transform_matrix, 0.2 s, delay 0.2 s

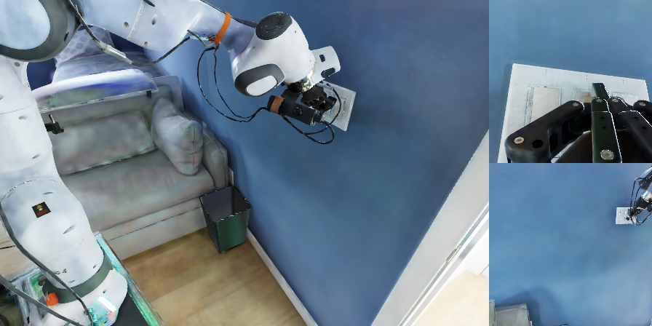R 698 -197 375, 71 -3 -71, 5 100 1, 0. Camera 36 -523 658, 59 59 -56, 70 -72 -2
matrix: -0.705 0.049 0.708 0.698 0.039 0.999 -0.031 -0.197 -0.708 0.006 -0.706 0.375; gripper: 0.000

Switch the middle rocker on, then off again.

matrix: -0.706 0.052 0.707 0.686 0.035 0.999 -0.039 -0.199 -0.708 -0.003 -0.707 0.376
